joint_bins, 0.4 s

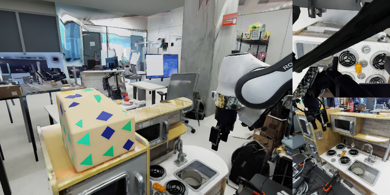R joints 3 -20 5 -155 -4 139 4, 404 41 391, 7 -6 -100, -10 99 -7, 74. Camera 124 598 737, 78 -57 -27, -59 -81 0

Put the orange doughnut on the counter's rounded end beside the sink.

127 201 127 145 116 211 127 202
